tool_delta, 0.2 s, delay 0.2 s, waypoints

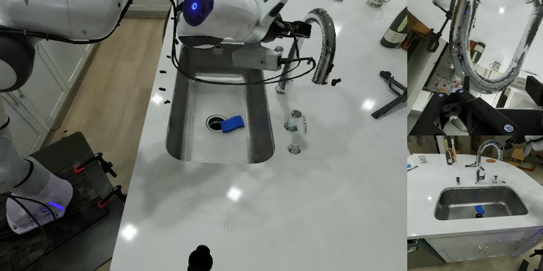R 250 374 607, 78 44 45, -62 43 66, 76. Camera 744, 0 81 58, 100 0 0

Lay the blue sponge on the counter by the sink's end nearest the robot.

R579626477492538550511
